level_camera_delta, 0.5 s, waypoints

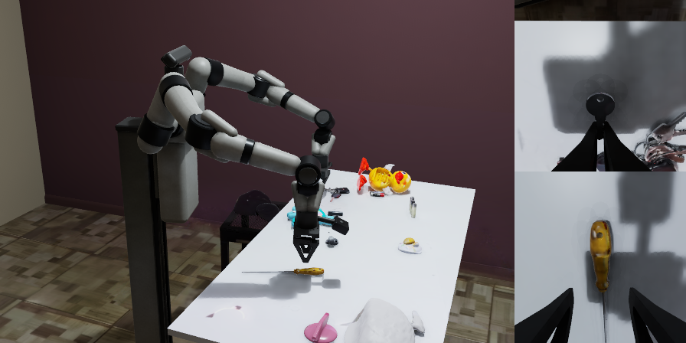R 130 744 1394, 1 100 4, -10 4 -99, 45. L 222 781 1955, 0 100 0, 39 0 92, 5. Base. Camera 807, 0 34 94, 100 0 0

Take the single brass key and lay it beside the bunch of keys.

R499505496495499502501 L500504500500500500496 B500500500
